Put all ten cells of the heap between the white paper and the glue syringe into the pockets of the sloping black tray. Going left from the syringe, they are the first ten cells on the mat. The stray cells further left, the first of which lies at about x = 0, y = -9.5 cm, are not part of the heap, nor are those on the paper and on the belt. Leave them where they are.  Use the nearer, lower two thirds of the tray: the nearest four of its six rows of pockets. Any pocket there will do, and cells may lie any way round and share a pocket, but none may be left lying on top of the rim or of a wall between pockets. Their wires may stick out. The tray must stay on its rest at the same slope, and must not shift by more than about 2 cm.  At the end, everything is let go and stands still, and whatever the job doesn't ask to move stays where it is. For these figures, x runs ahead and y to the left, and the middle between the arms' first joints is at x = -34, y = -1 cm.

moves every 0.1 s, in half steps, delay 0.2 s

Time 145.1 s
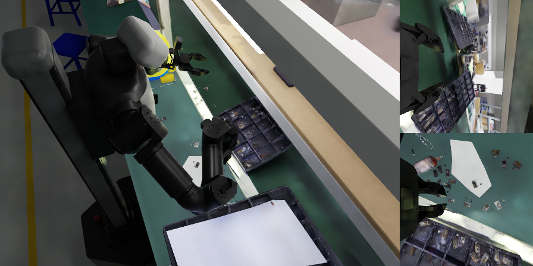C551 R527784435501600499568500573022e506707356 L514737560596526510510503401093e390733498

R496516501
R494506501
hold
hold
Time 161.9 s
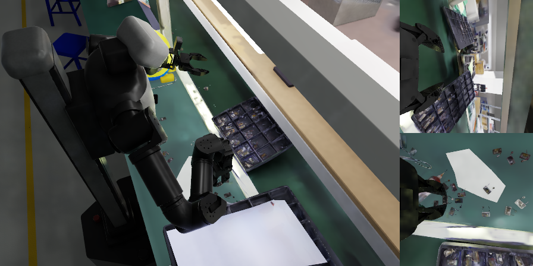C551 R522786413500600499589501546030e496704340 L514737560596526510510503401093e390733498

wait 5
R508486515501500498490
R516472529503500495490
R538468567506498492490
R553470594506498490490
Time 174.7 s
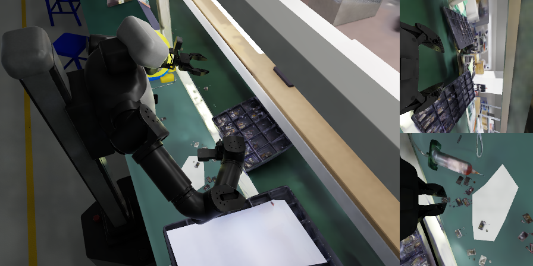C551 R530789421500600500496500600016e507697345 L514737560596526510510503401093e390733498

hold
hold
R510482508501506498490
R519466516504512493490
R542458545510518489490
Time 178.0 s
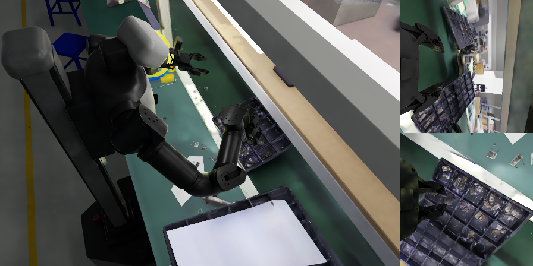C551 R566770459534592517544468584024e511707369 L514737560596526510510503401093e390733498

R401528420485460512512
R399530420483454515500
R403528419483454515500
R404526421481454513500
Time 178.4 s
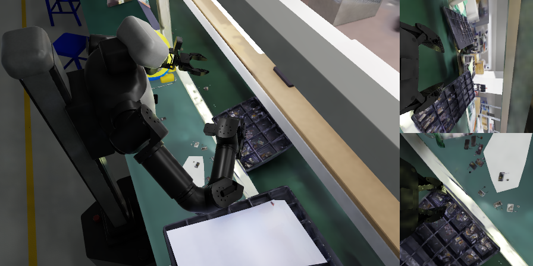C551 R543775442520597515516482597039e507701351 L514737560596526510510503401093e390733498

R408530424481456513500
R414532429483458513500
R442536449486464512500e491502490
R461538467488468511500e498514509
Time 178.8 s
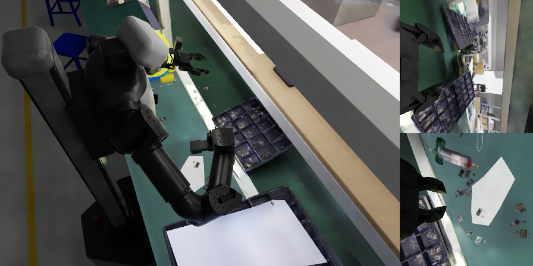C551 R525781428508599507488494599039e505697343 L514737560596526510510503401093e390733498

R485534483491480506500
R496528493495488503500
R500514500498494500500
hold
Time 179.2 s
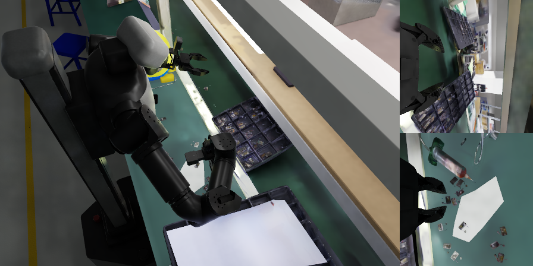C551 R518788422501600501469499595039e505698343 L514737560596526510510503401093e390733498

hold
hold
R502508501500496500500
R502518501
R500520500
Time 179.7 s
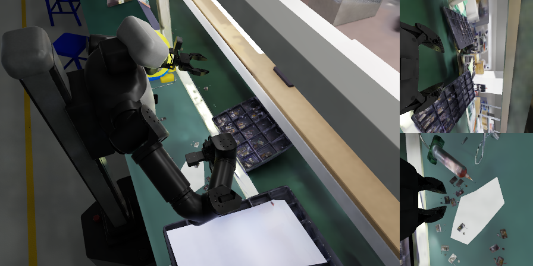C551 R518790422501600500467500594039e505699345 L514737560596526510510503401093e390733498

R500516498
R498514499
R498512499
R498506499500498500481
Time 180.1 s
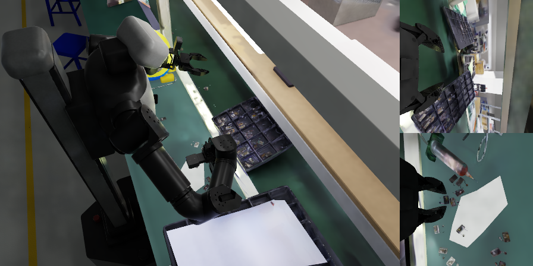C551 R518793422501600500466500594039e505700346 L514737560596526510510503401093e390733498

R498502499500498500481
R500502498500500500485
R500502498500500500491
R498502499500500500491
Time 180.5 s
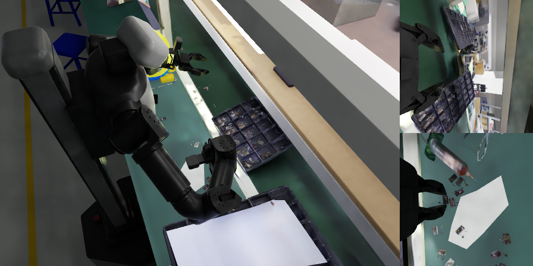C551 R518794422501600500465500594030e505700346 L514737560596526510510503401093e390733498

R498502499500500500491
R500492498
R500482498
R501464498
R506448500
R506464500
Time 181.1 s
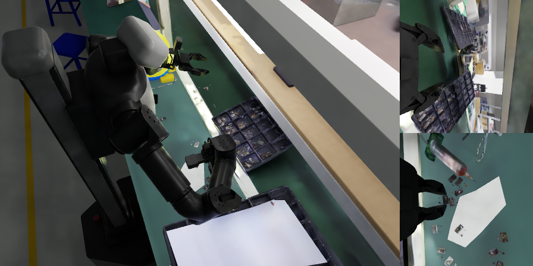C551 R517792422500600500465500594030e505699345 L514737560596526510510503401093e390733498

R506488500
R503498497
hold
hold
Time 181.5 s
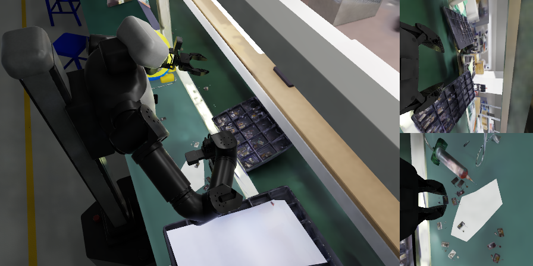C551 R517786423501600501465500594030e506697344 L514737560596526510510503401093e390733498

R503498497
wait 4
R505486511502512500490
R512474522504522499490
R525470551507534496490
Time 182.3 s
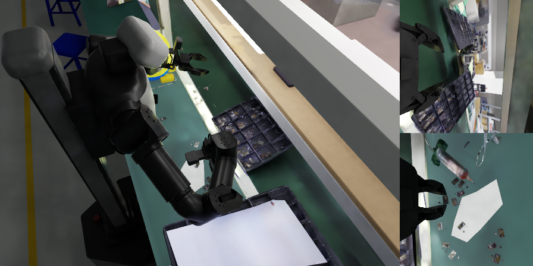C551 R518785423501600500467500594030e506698344 L514737560596526510510503401093e390733498

R539472573507544496490
R541474597511548495490
R549478601513554493490
R549480603513558495490
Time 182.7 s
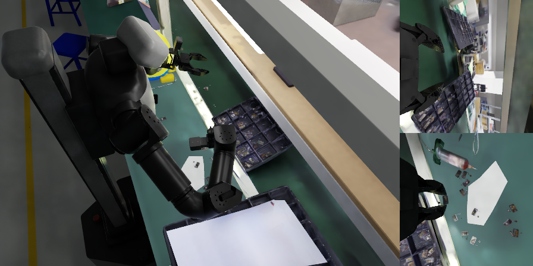C551 R525780434505600504495496600030e506701349 L514737560596526510510503401093e390733498

R549482603513560495490
R549484601511556495490
R544486600511554495490
R541500578511550493490
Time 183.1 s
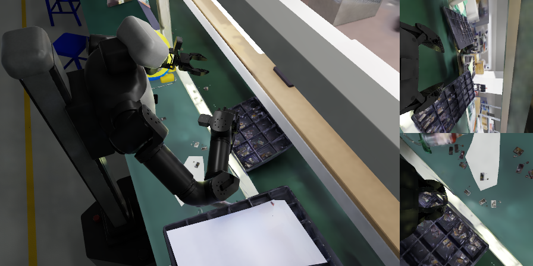C551 R537776454513599508538487592030e506710365 L514737560596526510510503401093e390733498

R527516559509542496490e497510571
R516528531506532499490e499504546
R509524520503520497490
R505522511501510498490
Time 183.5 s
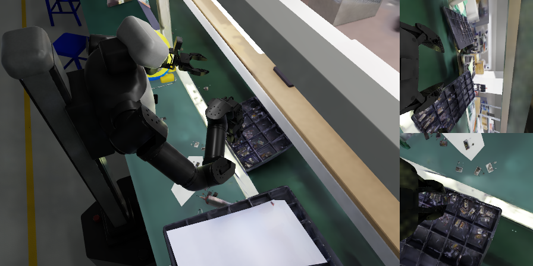C551 R545776468519598510567479572030e505715382 L514737560596526510510503401093e390733498

R498520507
R499514502498498500514
R499508502498498500509e509492502
R497502505500500500506e508492500
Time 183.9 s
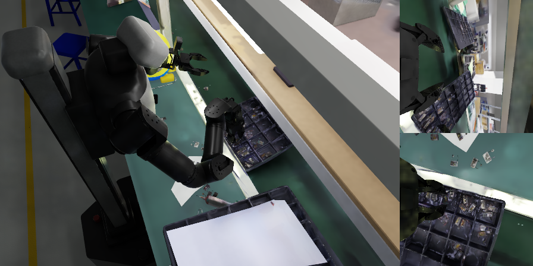C551 R546780470521597509571478566031e505716385 L514737560596526510510503401093e390733498

hold
hold
hold
hold
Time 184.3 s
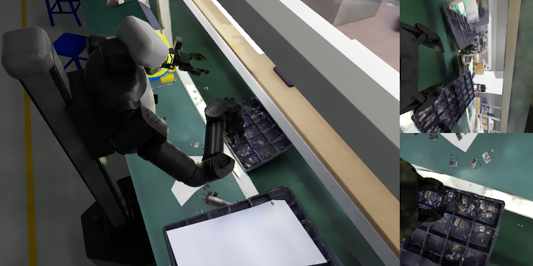C551 R546780470521597509571478567038e506715385 L514737560596526510510503401093e390733498

R492482492
R483462484
R461468452499500502500
R441482422498502507500
R425508401497504511486
R422520398497506511486e487488408
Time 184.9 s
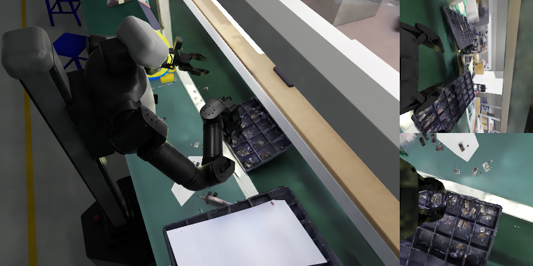C551 R540775463520598508572479566038e506714379 L514737560596526510510503401093e390733498

R421526392495508514490e487480410
R421524394493504514500
R424526398493506514500
R426530403493508514500
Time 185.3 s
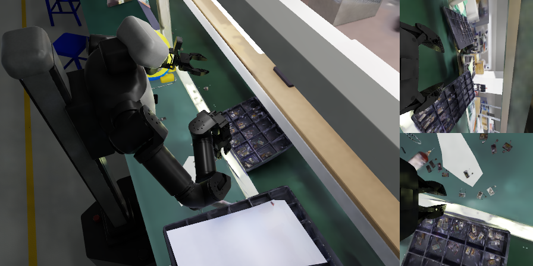C551 R526778442512599505576487563026e502712360 L514737560596526510510503401093e390733498

R444536428495506514500
R463540452497506511500e488488468
R483534475498504507500e499492488
R491528488497502505500
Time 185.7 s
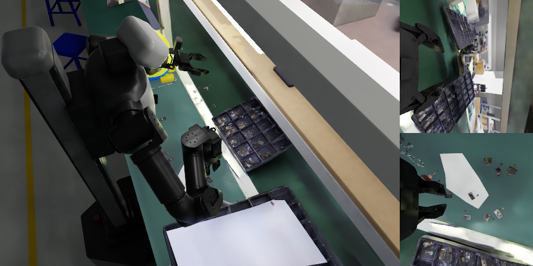C551 R513786424503600501581497559026e496710347 L514737560596526510510503401093e390733498

R499516496
R498506500
hold
hold
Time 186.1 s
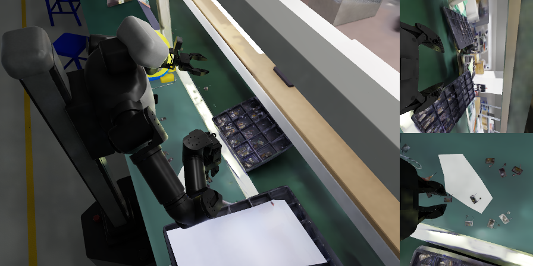C551 R512789422501600499581500559026e496709346 L514737560596526510510503401093e390733498

hold
R499510502
R500520502
R500520500
R500516500
R500512500
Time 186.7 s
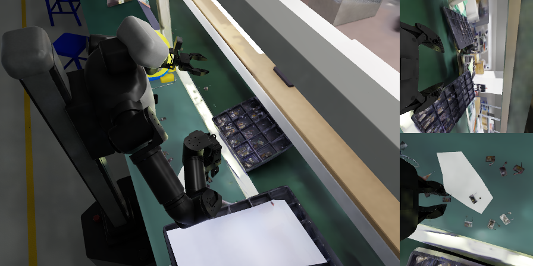C551 R512792422501600499581500559026e495710346 L514737560596526510510503401093e390733498

R498510500
R500506502500500502483
R500504500500500502483
R500504498500500500487
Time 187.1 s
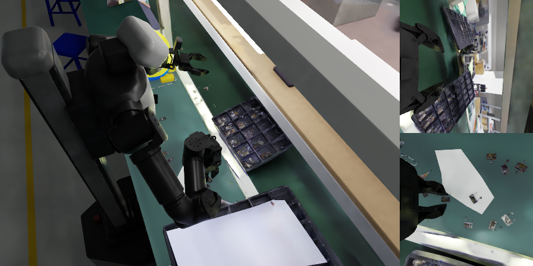C551 R512794423500600500581500559024e495711347 L514737560596526510510503401093e390733498

R499504496500500500493
R499504496498500500493
R497504497498500500493
R497494497
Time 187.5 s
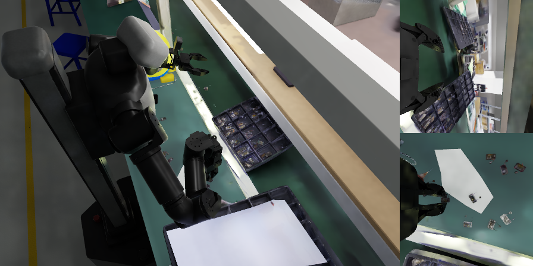C551 R512794423500600500581500559016e495711347 L514737560596526510510503401093e390733498

R497484497
R500466498
R503452497
R504468499
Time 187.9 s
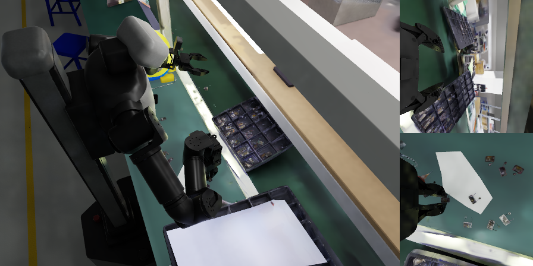C551 R511791423499600499581501559016e496710347 L514737560596526510510503401093e390733498

R502490500
hold
hold
R510484508501502496490
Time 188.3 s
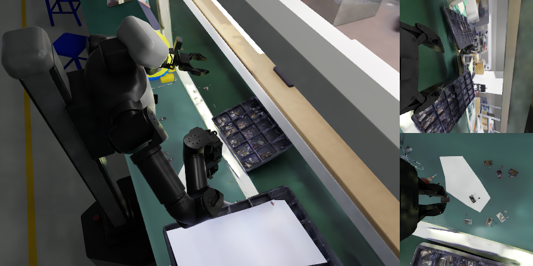C551 R512786423500600500581500559016e497709347 L514737560596526510510503401093e390733498

R519468518502504493490
R544464553506504490490
R565466576508504490490
R582468588509504485490e547498571
R592470592510506483490e548494574
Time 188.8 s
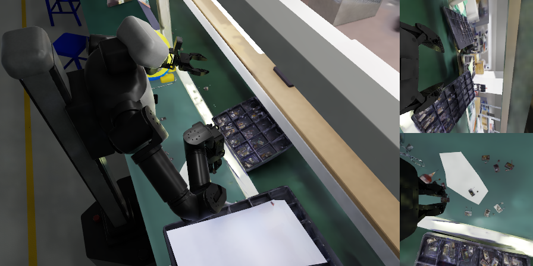C551 R518781429505600502582495557016e500709351 L514737560596526510510503401093e390733498

R590472595510506483490
R588472595510506483490
R588472595510506483490
R590470595510508483490
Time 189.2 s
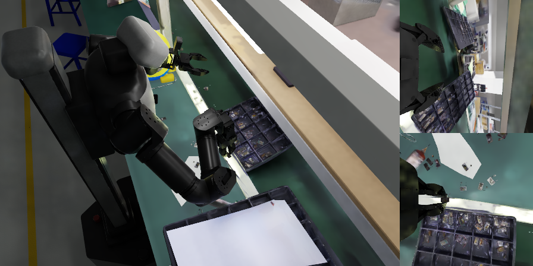C551 R535776448516598508583482553016e508709366 L514737560596526510510503401093e390733498

R589472591508508483490
R587472591509506485490
R573486576509504487490
R561498561507506488490
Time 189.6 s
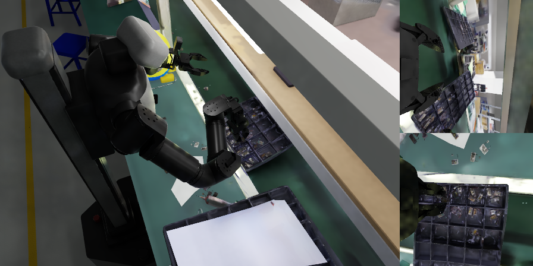C551 R553771467528595513582469548016e511709382 L514737560596526510510503401093e390733498

R539516538502504493490
R523520525503502497490
R515520511
R505518505
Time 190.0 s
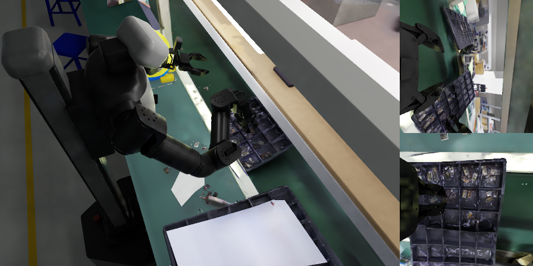C551 R564771478536592516581461544016e511709393 L514737560596526510510503401093e390733498

R501510504500500500514
R500506502500500500509
R499502502500500500507
hold
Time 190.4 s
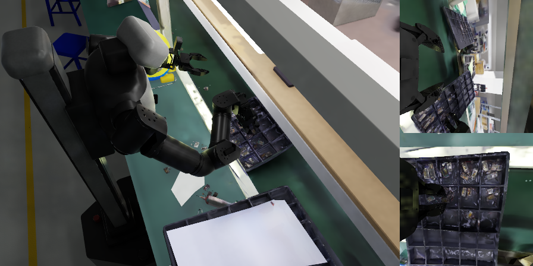C551 R566774479536592517581460543020e510710394 L514737560596526510510503401093e390733498

hold
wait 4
R489482490
R480464480
R456472449499496502500
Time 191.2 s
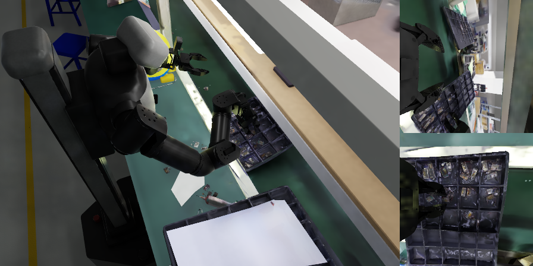C551 R565773479536592517581461543023e510710393 L514737560596526510510503401093e390733498

R435488422497492503500
R420514405494488508516
R413524402492486510516
R412524397489484513512
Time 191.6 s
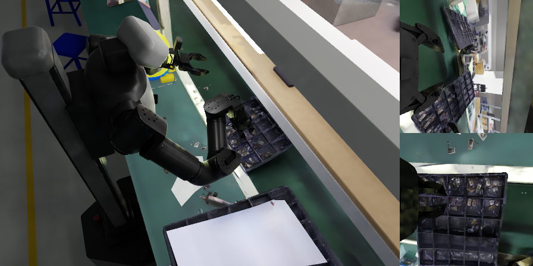C551 R555769467533593516581463546025e511709381 L514737560596526510510503401093e390733498

R410526397487480514505
R414524398489480515500
R412526397488480518500
R416522398487480516500
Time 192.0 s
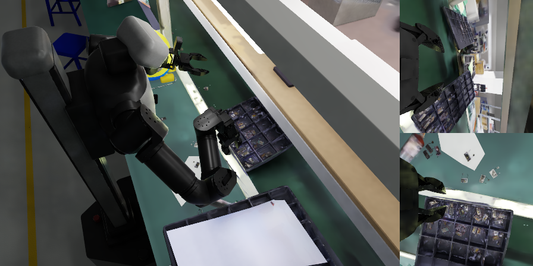C551 R535775444520597512576477560039e506707359 L514737560596526510510503401093e390733498

R417520400487480514500
R419524401489480513500
R418530403489482515500
R440536427489486513500
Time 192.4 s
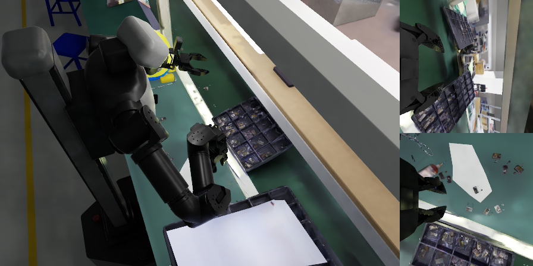C551 R518780424509599506568490573039e501701342 L514737560596526510510503401093e390733498

R459540451490486511500
R479534474496492507500
R492532484497496505500
R499518494
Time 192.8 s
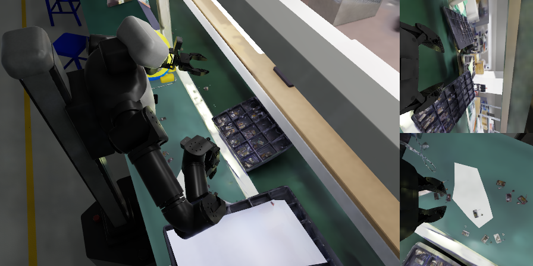C551 R508787413501600501562499579039e497696334 L514737560596526510510503401093e390733498

R499506496
hold
hold
hold
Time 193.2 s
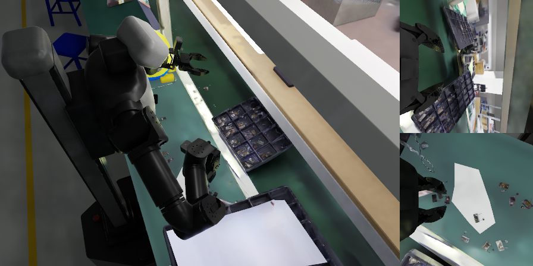C551 R508789412500600500561500579039e497697334 L514737560596526510510503401093e390733498

R497510503
R495520505
R495522503
R498518500
R500512500
R498510500
